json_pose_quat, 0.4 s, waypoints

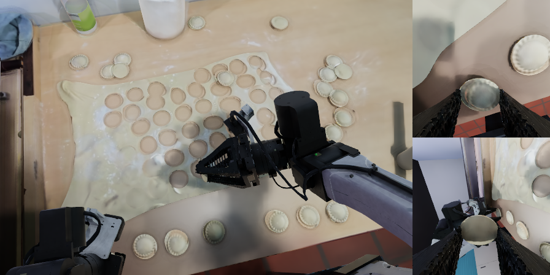R 253 -11 141, 4 97 -23, -11 -22 -97, 45. L 142 214 24, 11 -6 -99, -40 -92 1, 51. Camera 94 23 696, 37 -8 -92, -21 -98 0
{"right": {"position": [0.253, -0.011, 0.141], "rotation": [0.621, -0.782, 0.055, 0.020], "gripper": 0.045}, "left": {"position": [0.142, 0.214, 0.024], "rotation": [0.019, 0.977, -0.203, 0.058], "gripper": 0.051}}

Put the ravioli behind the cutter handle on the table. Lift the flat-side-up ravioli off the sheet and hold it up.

{"right": {"position": [0.244, -0.006, 0.160], "rotation": [0.642, -0.767, 0.009, 0.008], "gripper": 0.042}, "left": {"position": [0.147, 0.213, 0.031], "rotation": [0.018, 0.973, -0.217, 0.080], "gripper": 0.048}}
